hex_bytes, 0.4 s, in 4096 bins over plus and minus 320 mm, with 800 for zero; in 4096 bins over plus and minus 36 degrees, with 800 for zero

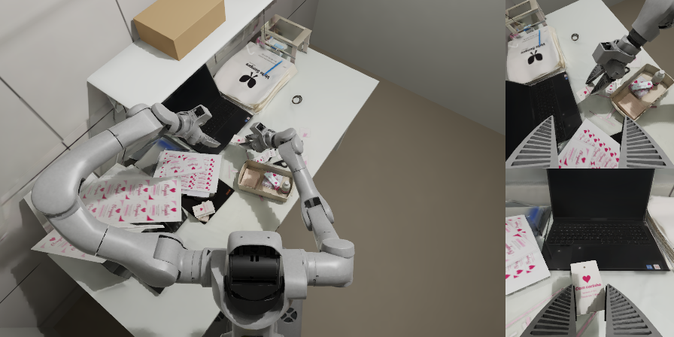R -36 1267 811, -58 70 42, 58 0 81, 44. L -163 992 670, 34 84 42, 54 20 -82, 97. Camera 1374, 0 89 46, 100 0 0

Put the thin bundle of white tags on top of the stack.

81E6987948CF80872FCC18008008008008008002EA
